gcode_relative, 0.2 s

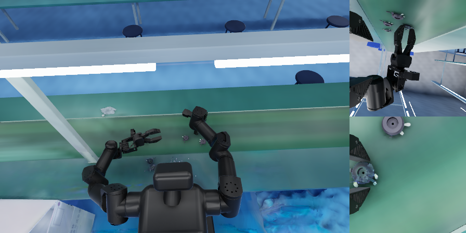R 597 -194 15, 0 -1 -100, 87 -50 1, 48. L 499 86 161, 24 -97 0, 17 4 99, 65. Camera -160 -26 1324, 57 0 -82, -3 -100 -3

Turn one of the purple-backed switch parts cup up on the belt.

T1 G91 G1 X0.3 Y-0.6 Z-0.1 A0.0 B0.0 C0.0 S65.9
T2 G91 G1 X0.0 Y0.0 Z0.0 A0.0 B0.0 C0.0 S65.7
